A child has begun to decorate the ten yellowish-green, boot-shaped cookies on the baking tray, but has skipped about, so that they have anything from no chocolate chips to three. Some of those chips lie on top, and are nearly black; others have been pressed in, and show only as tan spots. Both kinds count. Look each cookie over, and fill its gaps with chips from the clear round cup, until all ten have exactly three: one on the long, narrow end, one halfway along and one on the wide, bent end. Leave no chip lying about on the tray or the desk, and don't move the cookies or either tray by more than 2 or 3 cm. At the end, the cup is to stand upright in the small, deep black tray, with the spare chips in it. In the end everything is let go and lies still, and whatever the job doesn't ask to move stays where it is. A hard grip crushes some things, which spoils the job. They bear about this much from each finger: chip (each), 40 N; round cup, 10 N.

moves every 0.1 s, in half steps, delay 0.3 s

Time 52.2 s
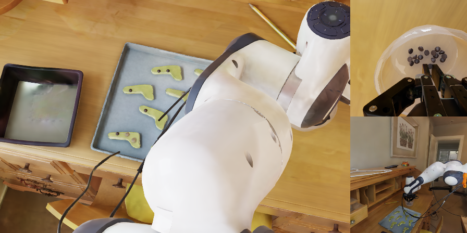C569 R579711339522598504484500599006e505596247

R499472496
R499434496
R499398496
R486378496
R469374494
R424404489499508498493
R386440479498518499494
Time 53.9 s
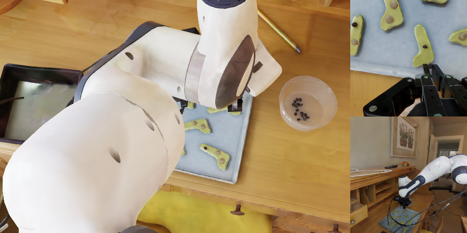C569 R538707339519598496507503600006e484587244

R504488501506502498494
R502484501506502498493
R502482501506502498494
R502482501506502498494
R502484499506502500494
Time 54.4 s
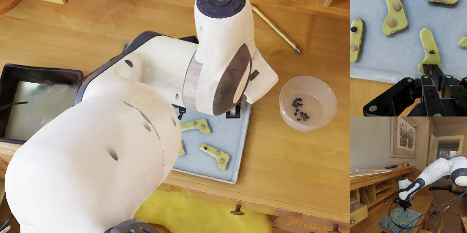C569 R539709338520598496507503600006e484589244

R501486496
R498488492
R495490491
R496494493
R495498495
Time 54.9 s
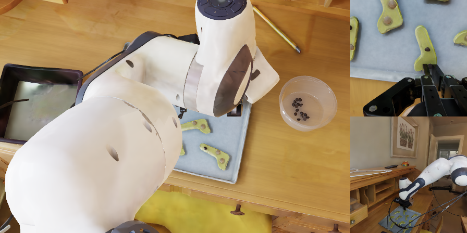C569 R540708339520598498508500600006e484588244

hold
hold
R502502501
R505502503
R505500503
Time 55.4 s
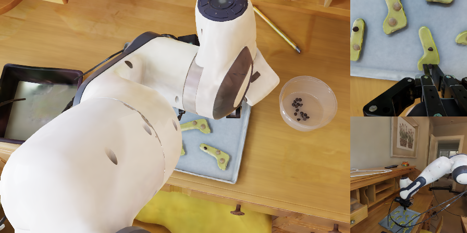C569 R538707338519598498508500600006e483586243

R503502503
R501502504
R501502504
R501502504
R501502504
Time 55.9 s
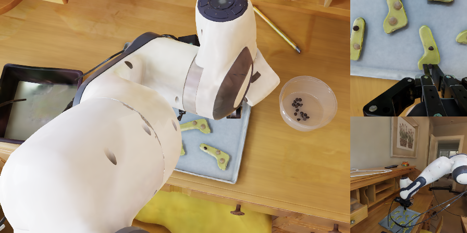C569 R539707338519598498508500600006e483586243

R501502504
R501502504
R501502504
R501508504
R503512503
R503514503
R504514505
R502510506
R502508506
R500504506500500500514
R500502506500500500506
R500486506500500500506
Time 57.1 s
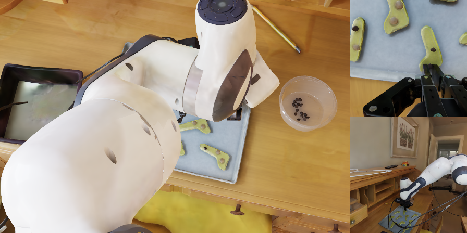C569 R539709337520598498508500600006e483587243

R502470506
R527450499498506499500
R553432489495510497500
R595424477492520494500
R626422468489528491500
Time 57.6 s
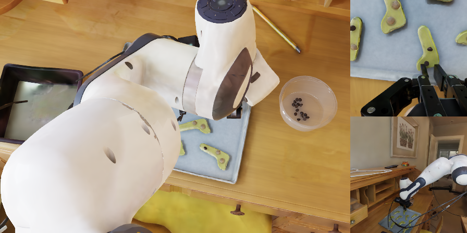C569 R540707339520598499508499600013e484587243

R650432463487534489500
R662442462485538490500
R651464469487530491500
R637484475489522491500
R592510486491514492500
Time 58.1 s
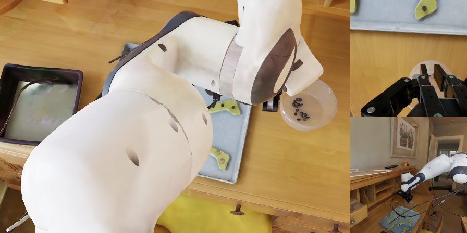C569 R565693334524597491523503597013e490587244

R554528493492510494500
R522526498493506496500
R506516500495504497500
R501506502495504497500
R502498499498506499500
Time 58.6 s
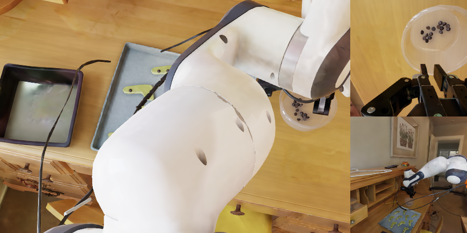C569 R579694331526596487529505595013e498590246

R501496498498506499500
R503496495498506499500
R503498495498506499500
R503498497
hold
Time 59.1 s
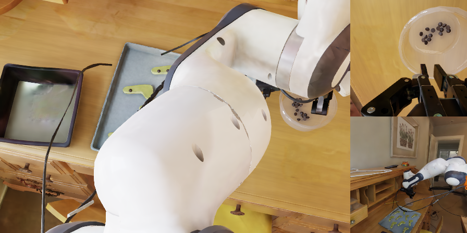C569 R579695332526595486530506595013e498592247

hold
hold
hold
hold
hold
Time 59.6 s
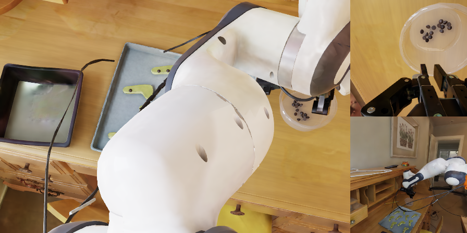C569 R580695331527595485532506595013e499592247

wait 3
R500512500
R498524501
R497546503
R499566504
R502568508
R507564510
R508550512
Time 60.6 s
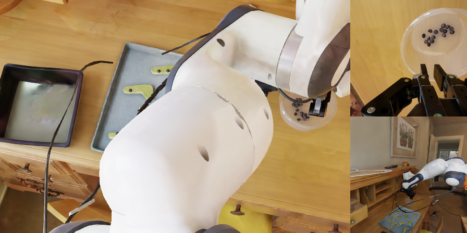C569 R578700330526595483532508594013e499595248

R506536515
R504520515
R504510513506500500500
R504506513506500500500
R503504512507500502500
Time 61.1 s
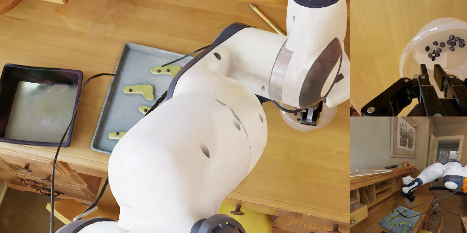C569 R579708330527595482532509594013e500599249

R503506512507500502500
R501506512507500502500
R500506508
R502504506
R501504502
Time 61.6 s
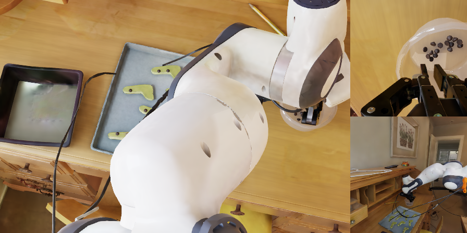C569 R579708331526595484532507594013e500599249

hold
hold
hold
hold
hold
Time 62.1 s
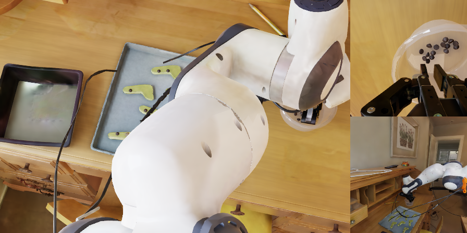C569 R579709332526595485532506595013e500600249

R501498496
R503500495
R503502495
R501502496
R501504496
R499506496
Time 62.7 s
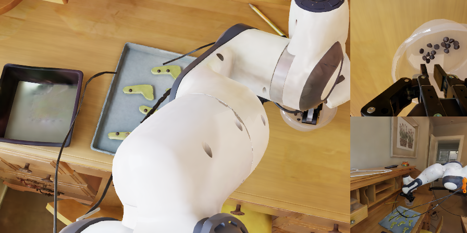C569 R580709332526595485531506595013e500600249

R499508496
R499508496
R499508496
R499508496
R495506497
R493506498
